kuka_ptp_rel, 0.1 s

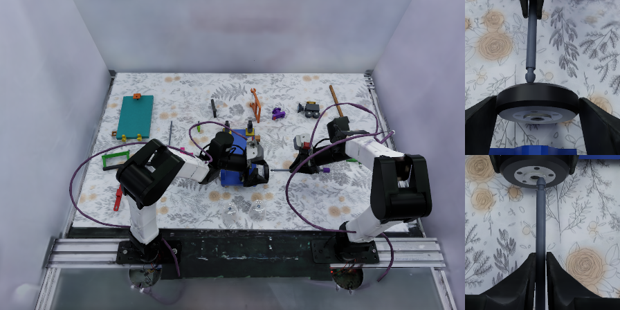R joints 4 89 49 -41 -61 -82, 255 -159 75, 1 87 -50, 100 -1 1, 8. L joints -41 107 44 39 47 17, 250 -66 65, -1 -96 -27, -100 0 0, 63. Camera -194 36 937, 50 1 -86, 0 -100 -1

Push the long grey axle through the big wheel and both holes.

R: PTP_REL {A1 0.06, A2 -0.04, A3 -0.03, A4 0.03, A5 0.04, A6 0.17}
R: GRIP(0.0)
L: GRIP(23.1)
